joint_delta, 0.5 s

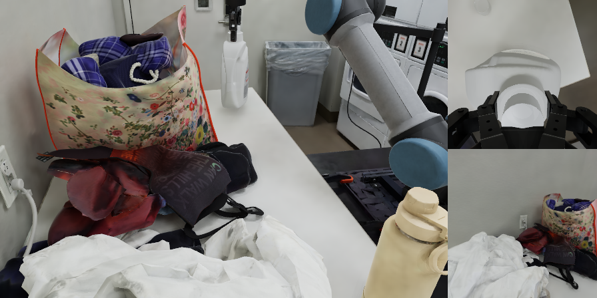R joints -244 -39 25 -76 -90 -49, 480 -669 284, 0 0 -100, -26 -97 0, 50. Camera 610 653 551, -6 -87 -50, -100 7 0

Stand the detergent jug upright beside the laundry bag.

R500491531478500500460
